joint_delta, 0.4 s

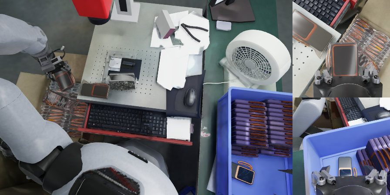R joints -60 -31 -6 84 63 40 -86, 263 -489 189, -6 57 -82, 99 11 0, 87. L joints 88 58 10 -107 -8 -34 9, 257 515 76, -9 -2 -100, -82 57 6, 68. Camera 128 -16 937, 26 13 -96, 46 -89 0

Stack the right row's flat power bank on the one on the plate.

R500500500500500500500501 L500604448411021622670459
